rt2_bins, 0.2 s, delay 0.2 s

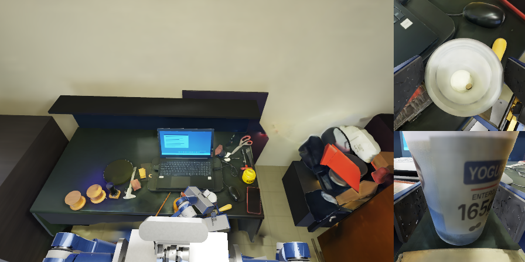R 424 -123 38, 97 20 -10, 20 -98 1, 61. L 424 -119 110, 44 -46 -77, -73 -69 0, 85. Camera -116 -52 1245, 68 2 -73, 3 -100 1

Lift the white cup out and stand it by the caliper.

0 128 128 128 128 128 128 89 128 128 127 128 128 128 20
